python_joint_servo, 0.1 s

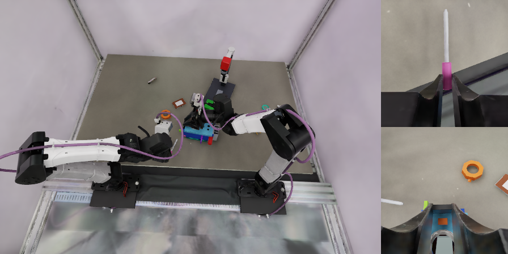R joints 36 97 40 34 -42 -14, 268 25 100, 15 94 -29, 98 -18 -6, 26. L joints -71 58 31 -31 -21 -53, 112 93 78, 50 -36 -79, -27 -93 25, 13. Camera -192 -1 869, 49 1 -87, 4 -100 2
right.servo_j([0.636, 1.688, 0.692, 0.589, -0.727, -0.240])
right.gripper.move(0.026)
left.servo_j([-1.231, 1.009, 0.546, -0.545, -0.364, -0.923])
left.gripper.move(0.013)

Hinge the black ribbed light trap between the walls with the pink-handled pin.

right.gripper.move(0.012)
left.servo_j([-1.349, 1.151, 0.459, -0.266, -0.593, -1.129])
left.gripper.move(0.000)
